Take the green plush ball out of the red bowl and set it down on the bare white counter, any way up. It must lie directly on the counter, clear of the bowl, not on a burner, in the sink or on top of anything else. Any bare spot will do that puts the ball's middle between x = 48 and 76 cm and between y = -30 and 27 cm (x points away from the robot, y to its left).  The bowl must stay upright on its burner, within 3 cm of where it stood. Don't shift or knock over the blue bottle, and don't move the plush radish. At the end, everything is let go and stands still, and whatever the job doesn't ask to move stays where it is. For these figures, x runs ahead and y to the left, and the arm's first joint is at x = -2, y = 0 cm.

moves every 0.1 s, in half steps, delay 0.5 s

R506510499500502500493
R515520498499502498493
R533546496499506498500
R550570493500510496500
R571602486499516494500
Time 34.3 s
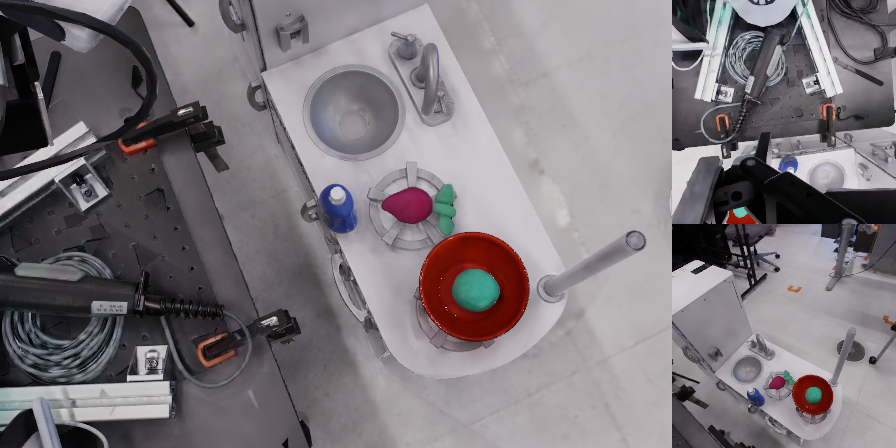C578 R447625299474597496470495595088e356558253

R589624480497518495500
R600640475497522495500
R609648475494522494500
R613652474494524494500
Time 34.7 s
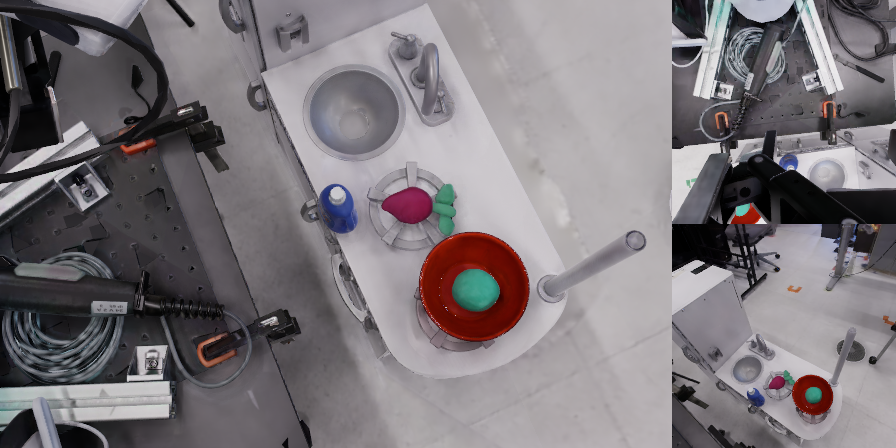C578 R450629300475597497471495596080e359557254

R616652475494524494500
R617652476494524494500
R619650475494524494500
R622650476494524494500
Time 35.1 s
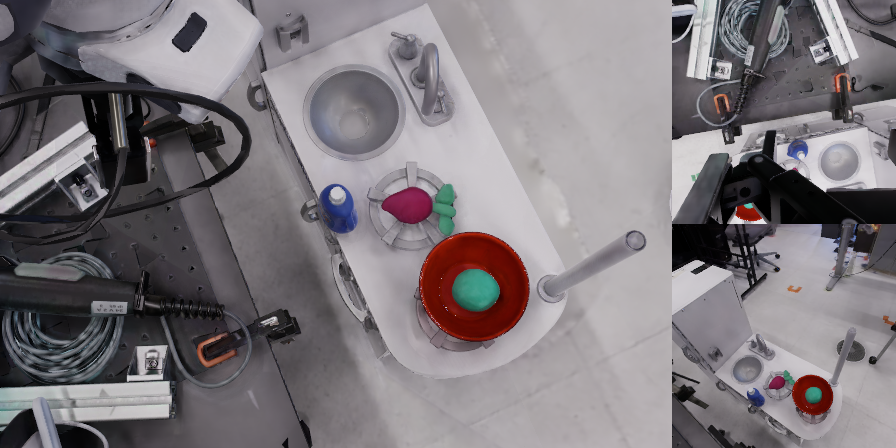C578 R463647298479598500479496598080e369553258

R624648477494524494500
R630646478494524494500
R633648479494522494500
R633650479494522494500
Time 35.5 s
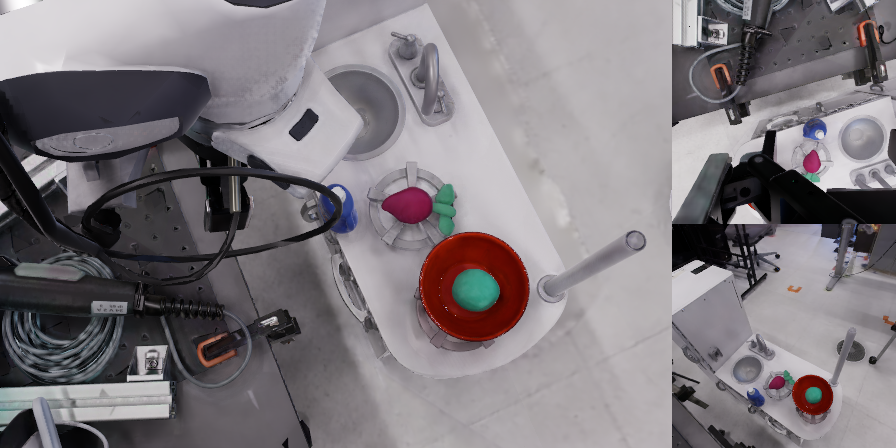C578 R479670295483598501490497599080e388551265

R634652478494522494500
R633654479494524494500
R633656479494524494500
R632658481496524493500
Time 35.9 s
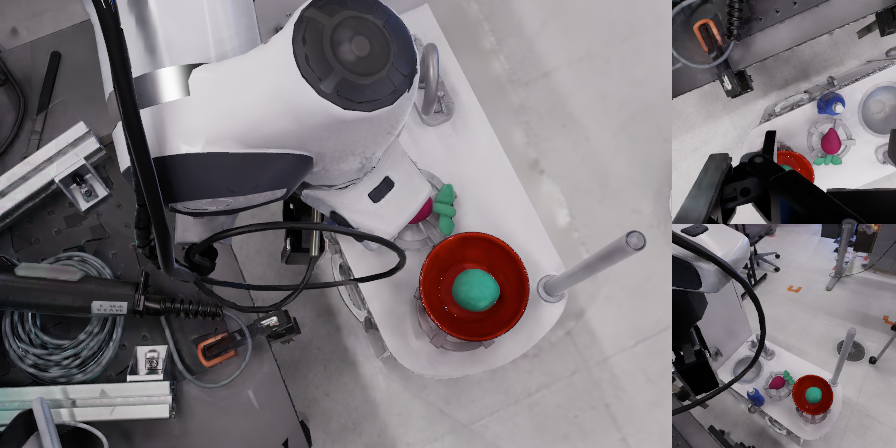C578 R495691293487599502501498600080e413554270

R632660481496524493500
R630662482497524492500
R630664485497524492500
R624666487499526491500
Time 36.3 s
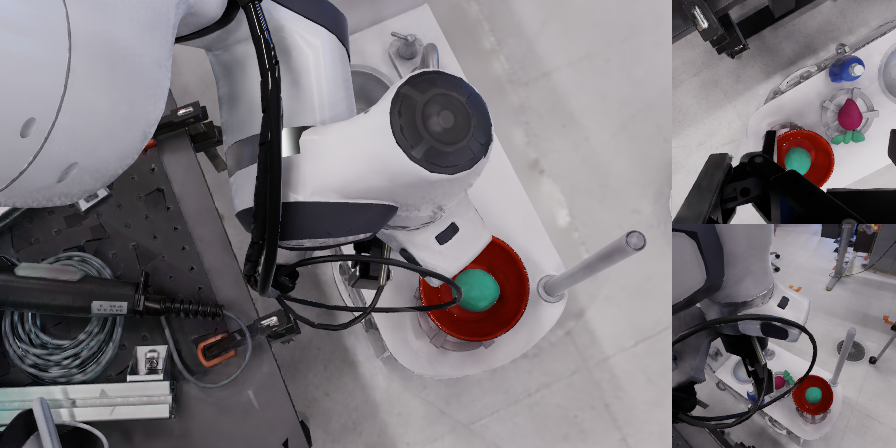C578 R512712290490599501511500599080e436566274

R622668488499526491500
R613670489499526491500
R604670489499524491500
R586654491499520491500
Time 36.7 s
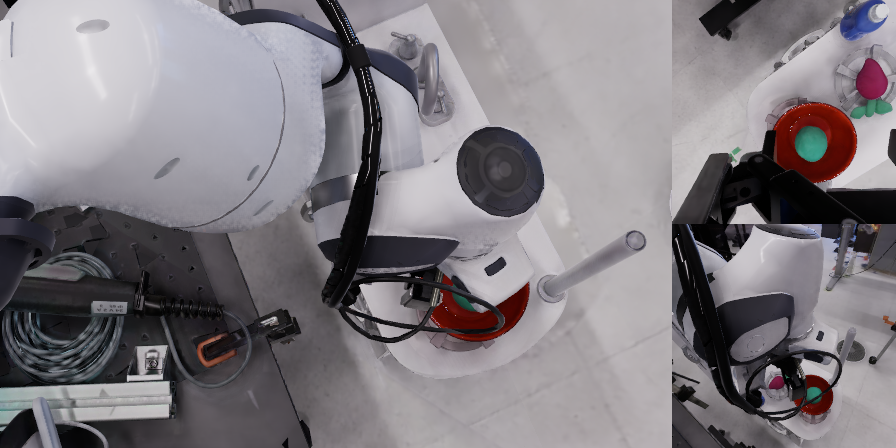C578 R528735287493600500521501598080e454584277

R570638494497518492500
R552606496499512494500
R539576499500508496500
R531542500500506496500
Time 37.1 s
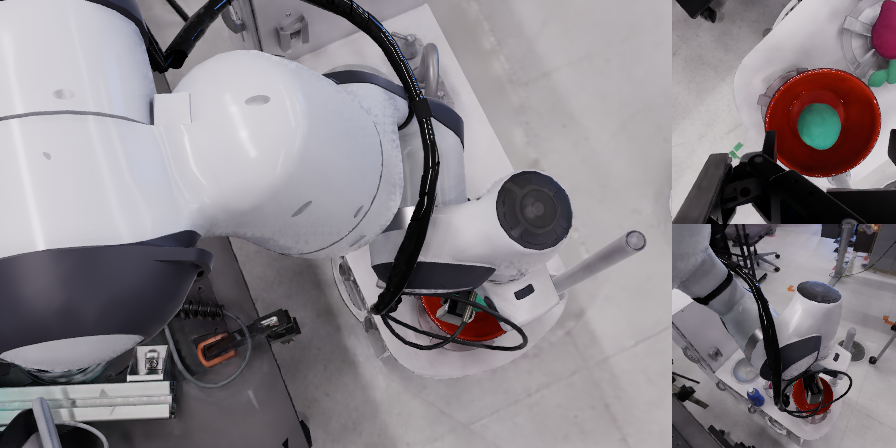C578 R542758286497600500532501595080e466607278

R523518500501506497500
R518504498
R512498497
R507498496
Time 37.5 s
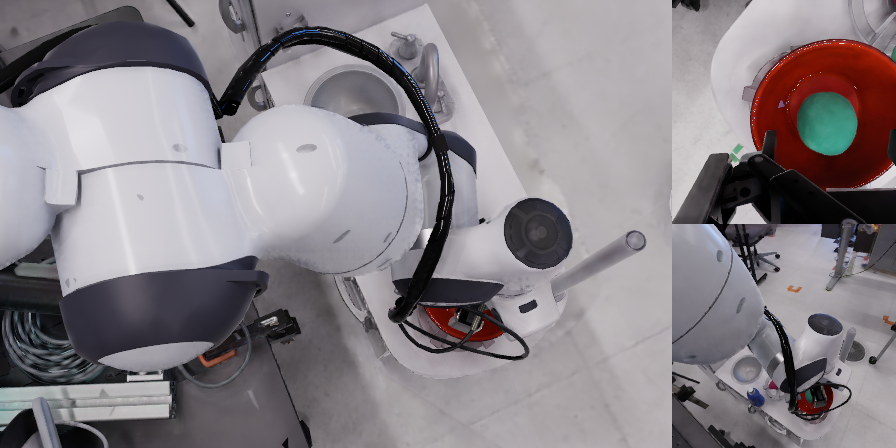C578 R548776285499600500537501593080e470625278

R503500493
R501502494
R500502496
hold
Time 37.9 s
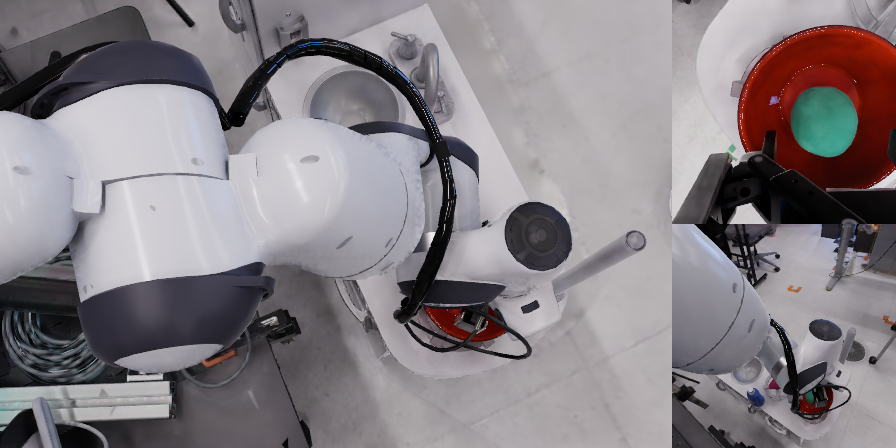C578 R550779285500600500537500593080e470630279

hold
hold
hold
hold
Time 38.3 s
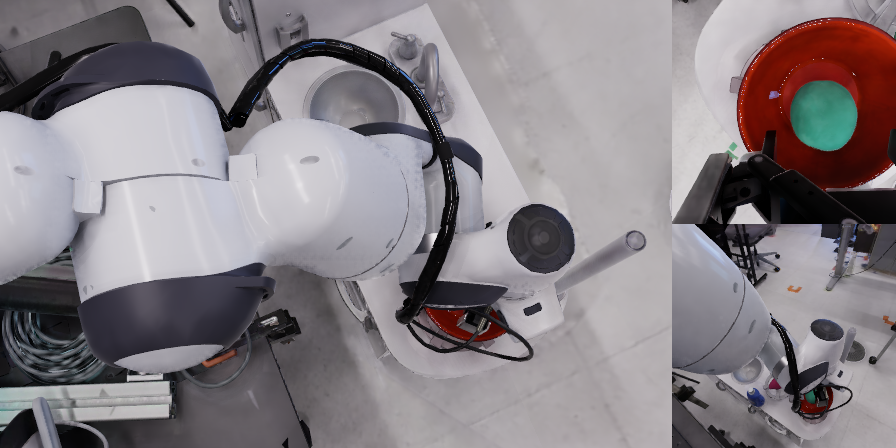C578 R551779285500600500539500592080e470630278

hold
hold
R505512504
R509526506
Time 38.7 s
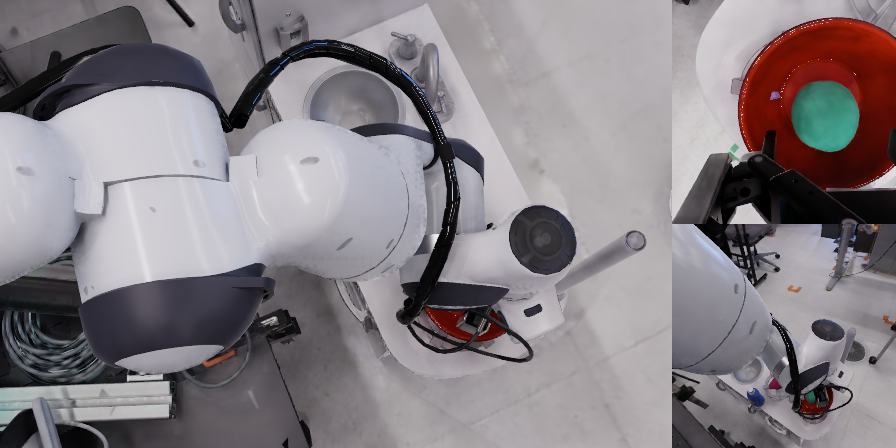C578 R551779285500600500539500592080e470631278

R510546508
R510558508
R510560505
R512554504
R514544503
R513532502
R512524500
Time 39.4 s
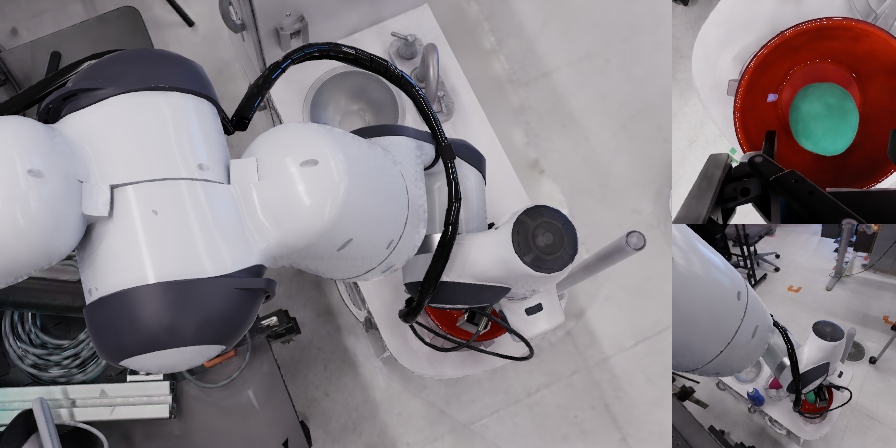C578 R551782285499600500539500592080e470635279

R509522499
R507520500
R506522499
R506522499
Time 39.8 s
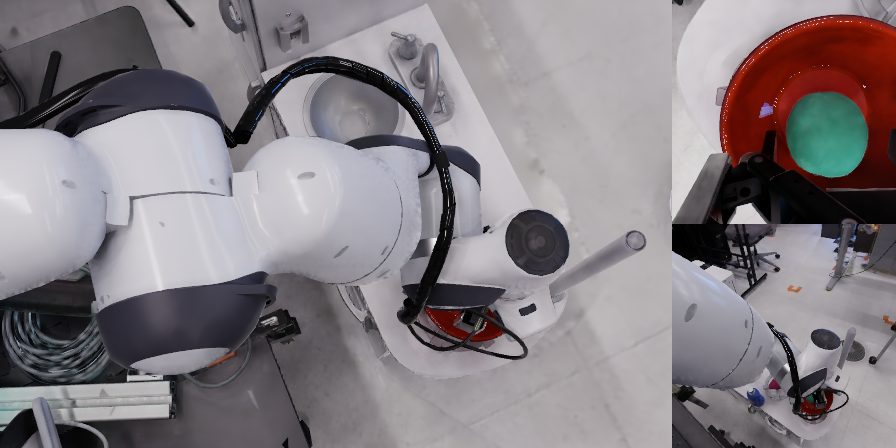C578 R552790286499600500539500592080e470643278

R505516497499500498460
R505512497499500498460
R505506497499500498460
R505502497499500498460
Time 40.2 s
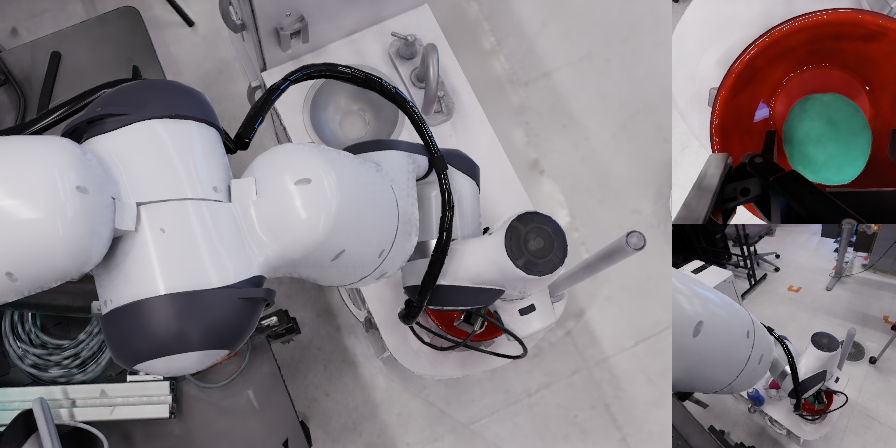C578 R552792286499600500539500592080e469647278

R503502498499500498460
R501502497499500498460
R501502497499500498460
R501502497499500498460
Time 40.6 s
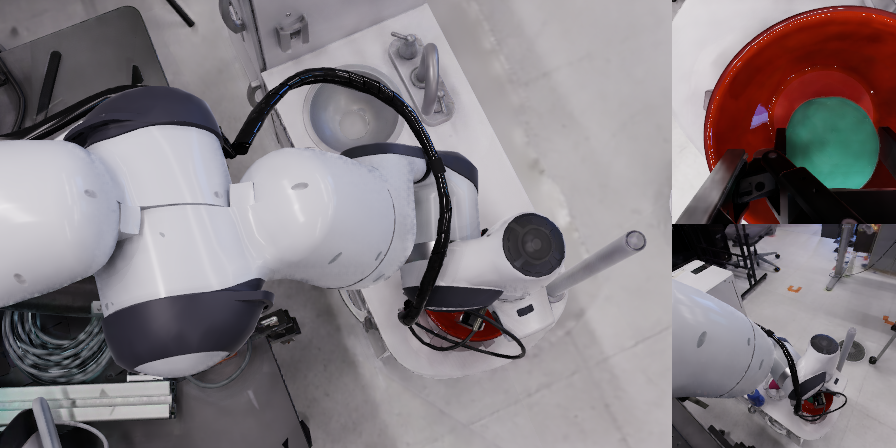C578 R552794286499600500539500592057e469649278

hold
hold
hold
hold
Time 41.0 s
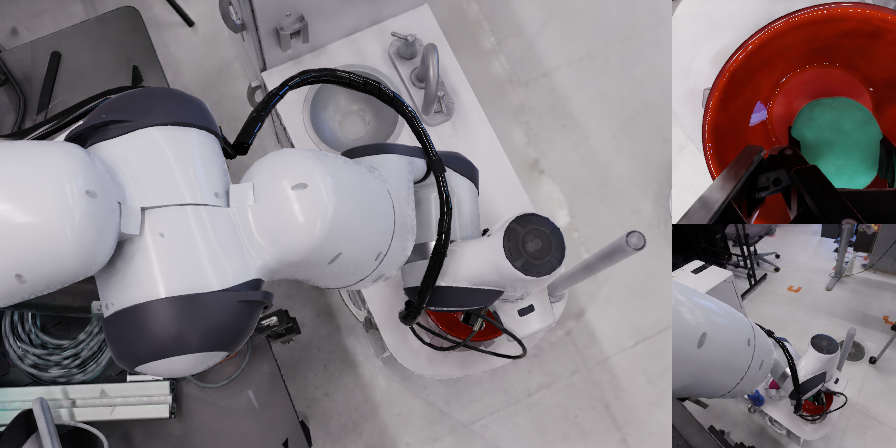C578 R553794286500600500539500592050e469649278

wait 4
R500488500
R500476500
R496442500499496503490
R491412501
R463380504500494504490
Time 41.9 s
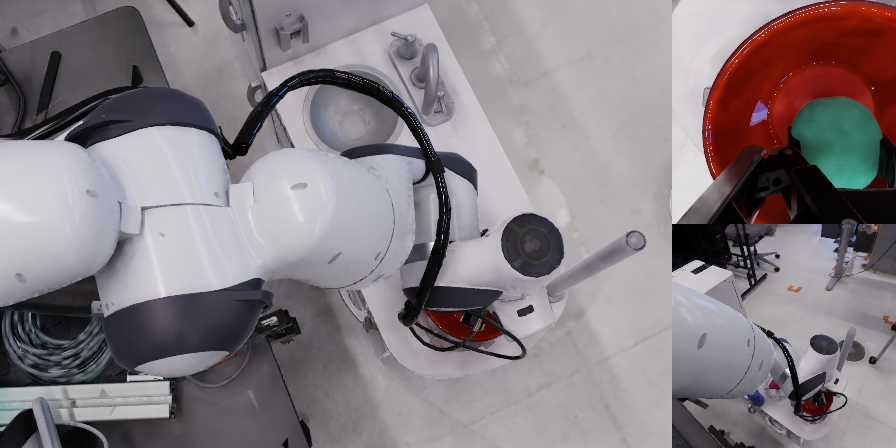C578 R553794286500600500539500592050e469649278

R435358510500492504490
R386374514499488506490
R346398521500488507490
R317442524501486509490
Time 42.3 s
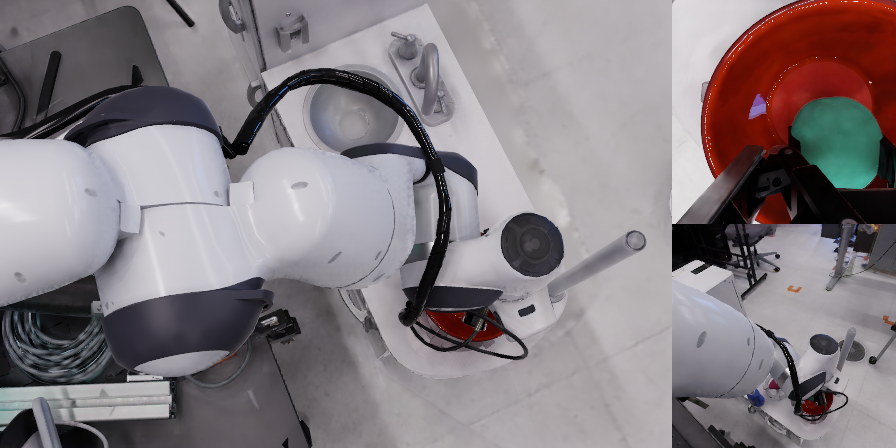C578 R554792286502600500539500592050e469645279

R307474526503486508490
R333518524504488507490
R363550519503488505490
R412566514502492503490
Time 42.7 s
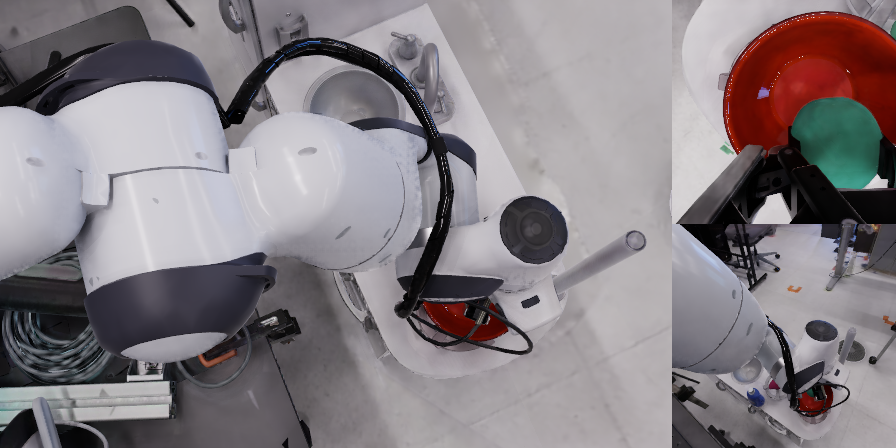C578 R549778287503600499537500593050e470630281

R451576512504492502490
R480572513503494501490
R498568515504496500490
R508556516504496500490
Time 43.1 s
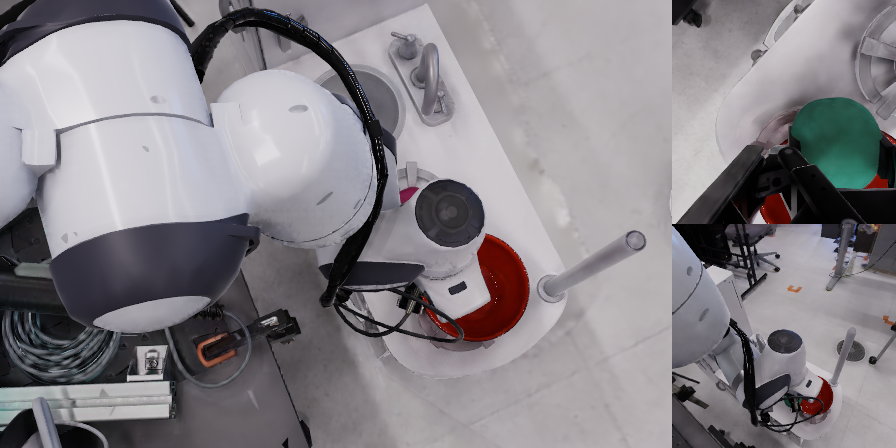C578 R525781290501600498534501594050e468621284

R512548519504496500490
R512538519504496500490
R511532517504496500490
R509524518504496500490
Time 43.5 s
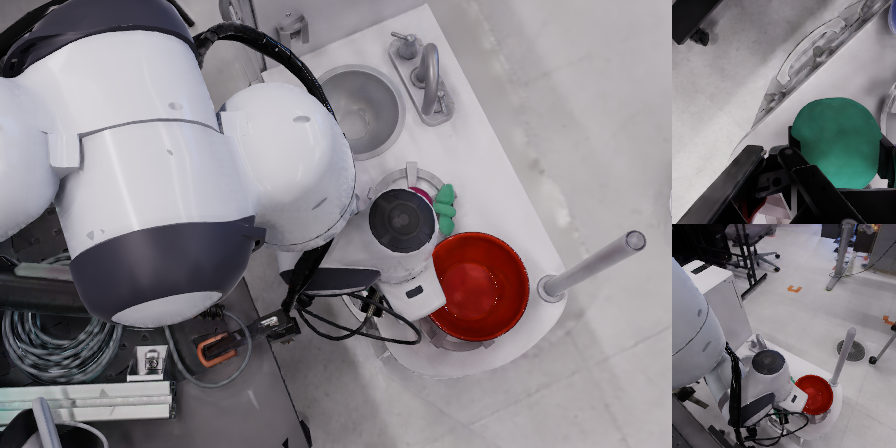C578 R517791289500600497532503595050e469627285

R508520516506496501490
R508512516506496501490
R505506516506496501490
R505502516506496501490
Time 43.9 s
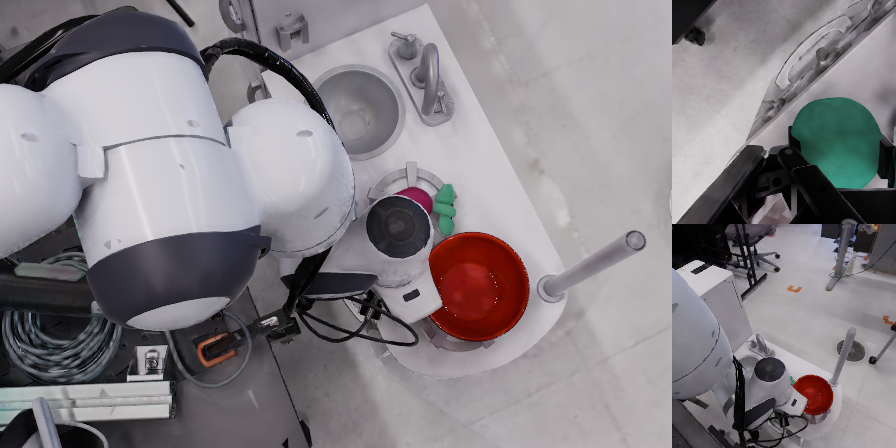C578 R518798289500600497532502595050e469634285

R502500515506496501490
R502498515506496501490
R502498515506496501490
R501498513
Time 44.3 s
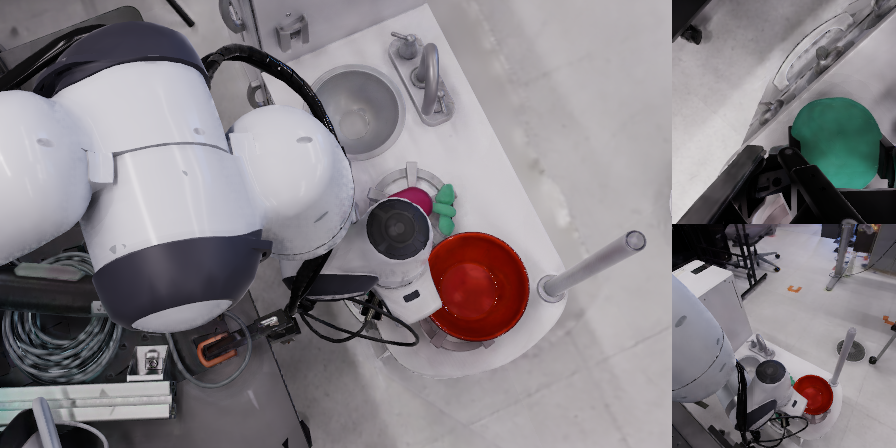C578 R518801290501600497532502595050e469637285

R501498509
hold
hold
R497500499499502503526
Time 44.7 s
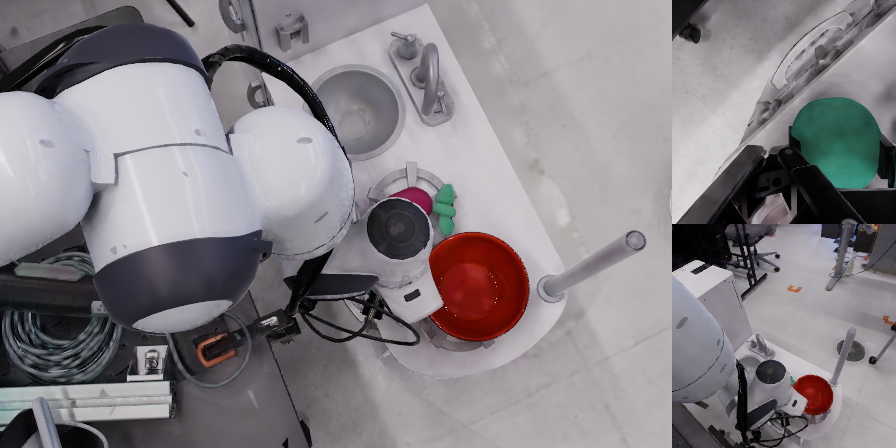C578 R519801291501600498531502595050e469637285

R497498499499502503526
R497498502499502503526
R498496501498500501518
R498484501498500501509
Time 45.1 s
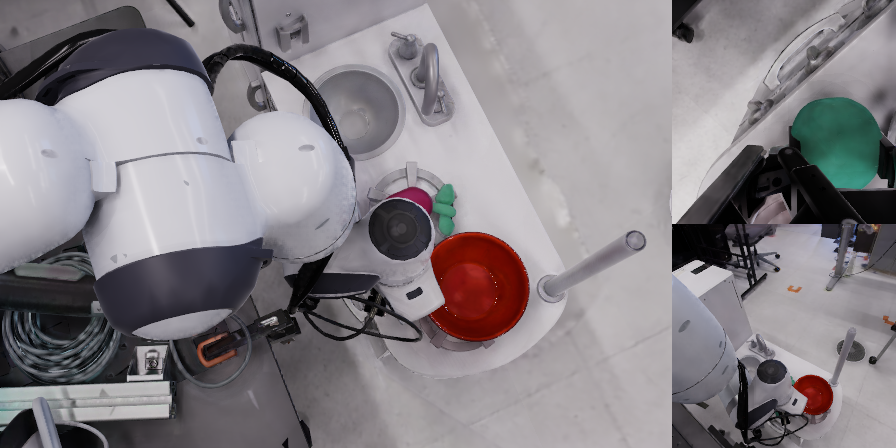C578 R519800291501600500530500595050e469637284

R497474499
R497436499
R496402500
R492370498
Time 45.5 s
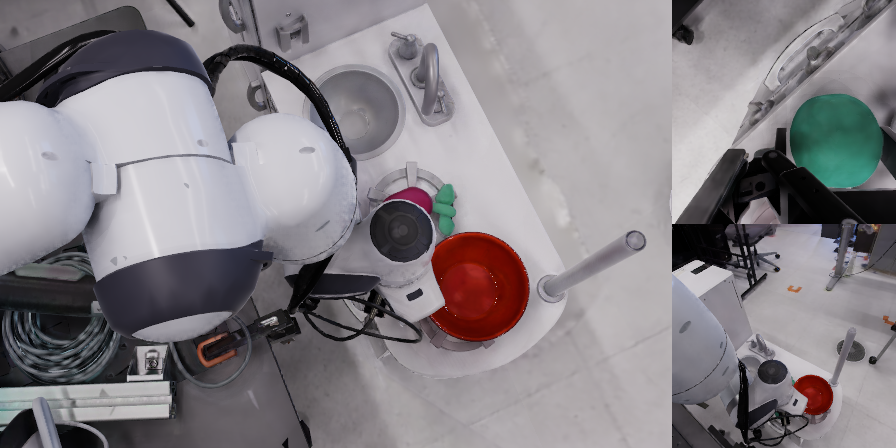C578 R519801292500600500531500595075e469637284

R485352498
R478370495498500504512
R471392492498500504512
R469430491498500504509
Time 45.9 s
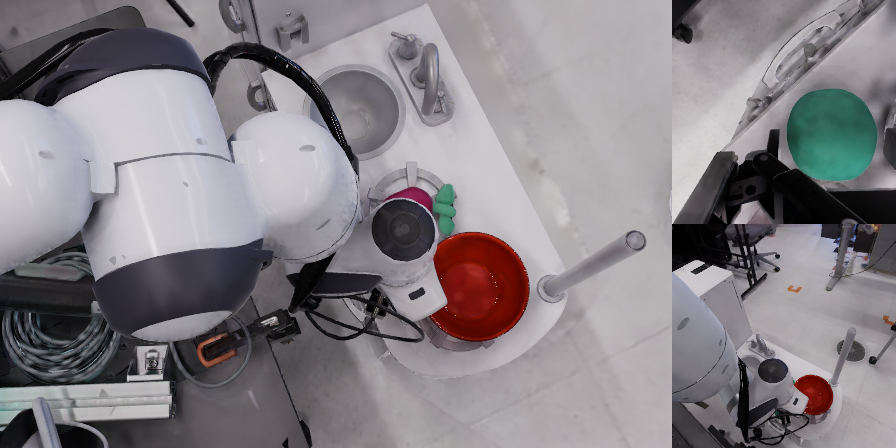C578 R521797292501600500531499595075e469633284

R470458490
R473478491
R479486492
R484488493
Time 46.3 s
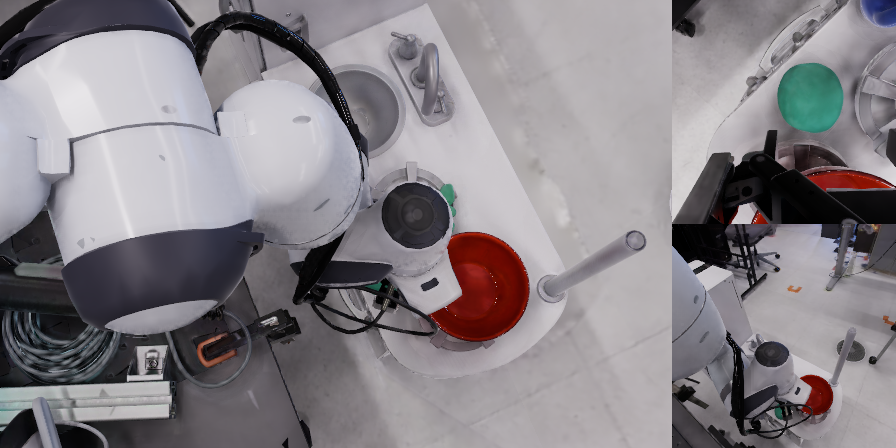C578 R523781293502600501531498595087e469620284

R490486495
R492486495
R495486496
R498490497
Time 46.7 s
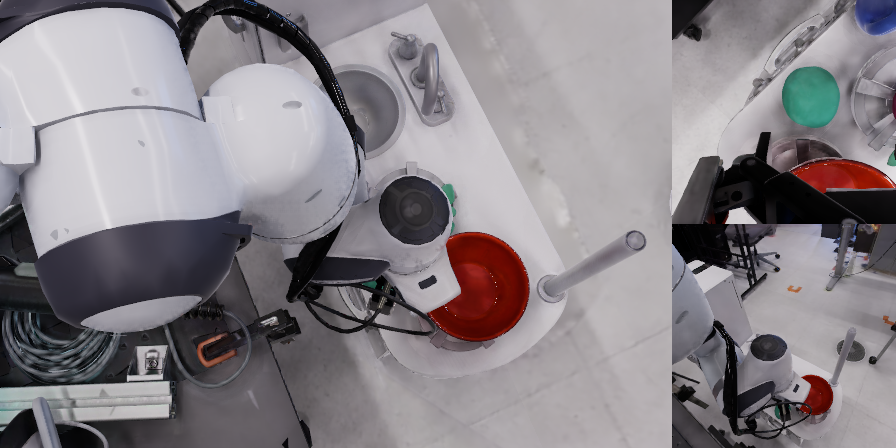C578 R520777292501600501531499595087e468614284

R500496496
R502500496
R502504496
R502504499
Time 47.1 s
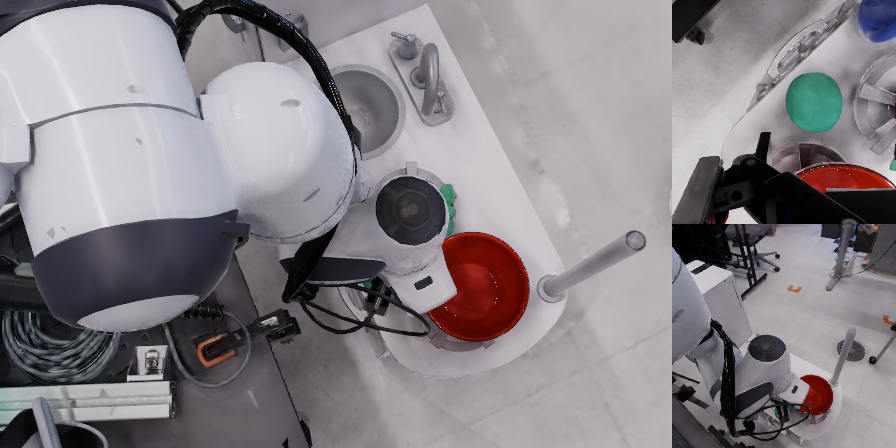C578 R519776292500600501531499595087e467613284

R502504499
R503504501
R503504501
R503504501
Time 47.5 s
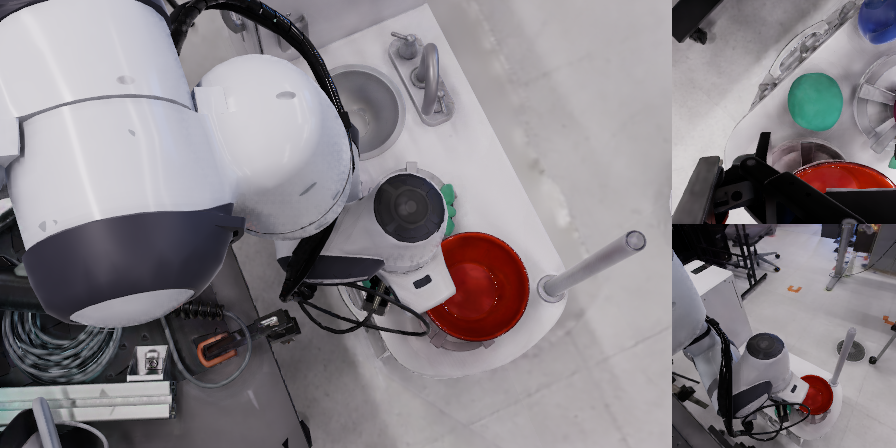C578 R519775292500600500531500595087e467612284

R503504501
R503504501
R503504501
R503504501
R503504501
R503504501
R503504501
R503504501
R503504501
R503502501
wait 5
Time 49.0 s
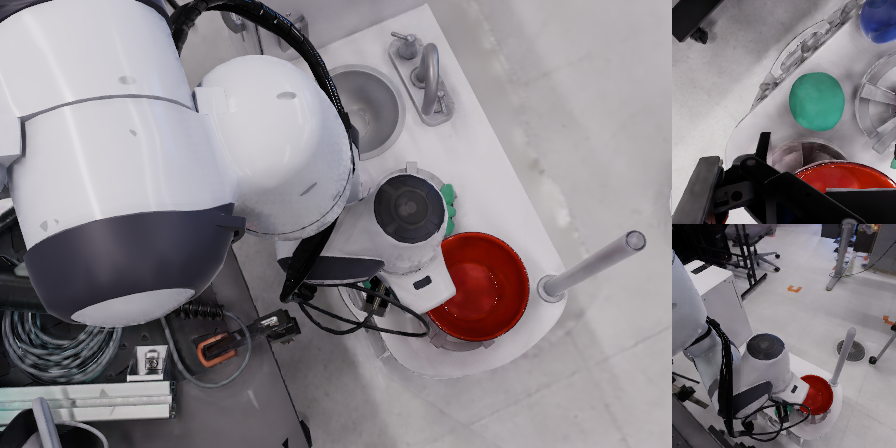C578 R519775291500600500531500595087e467612284

hold
hold
hold
hold
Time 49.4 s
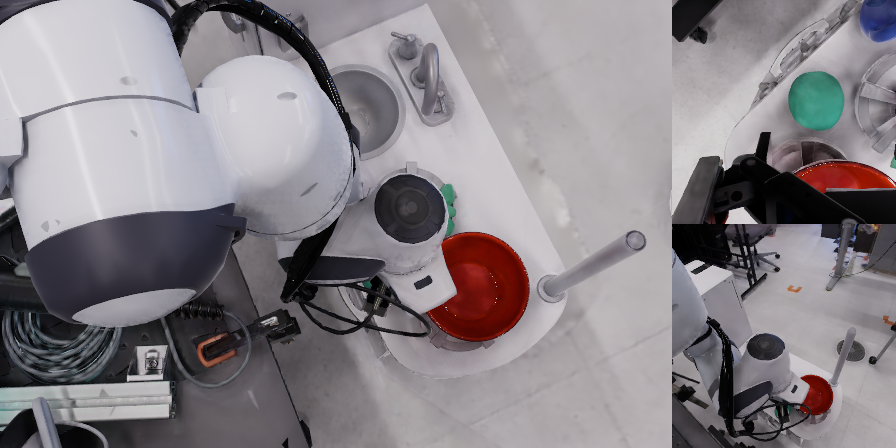C578 R519775292500600500531500595087e467613284

hold
hold
hold
hold
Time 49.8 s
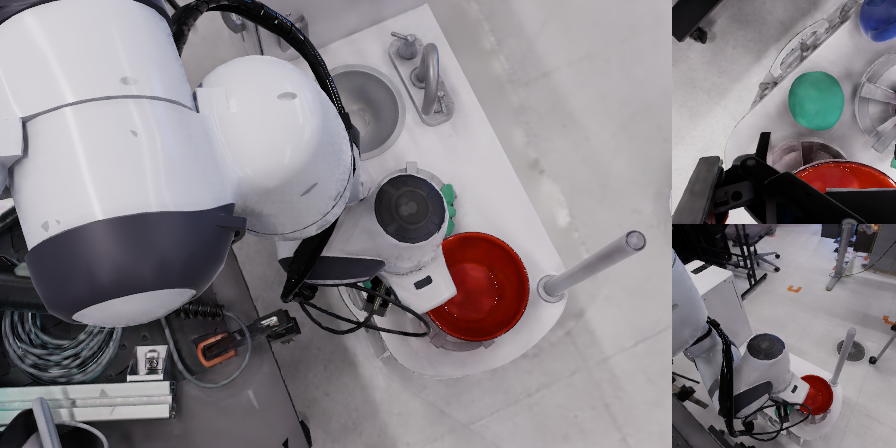C578 R519775292500600500531500595087e467613284

hold
hold
hold
hold
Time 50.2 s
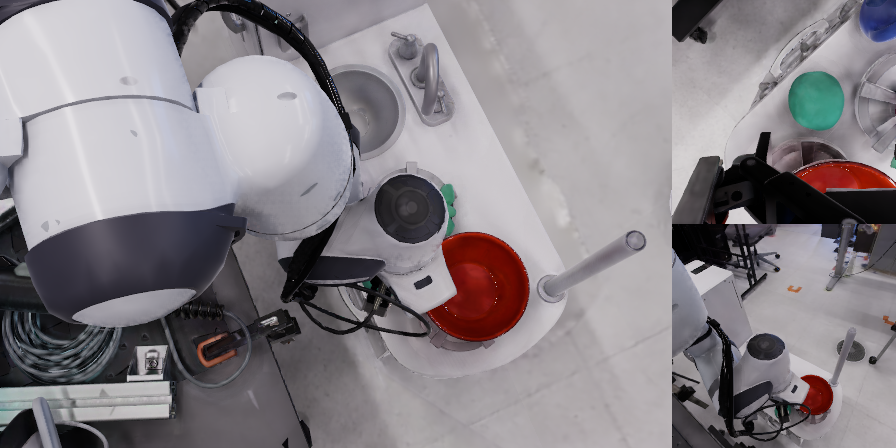C578 R519775292500600500531500595087e467613284

done
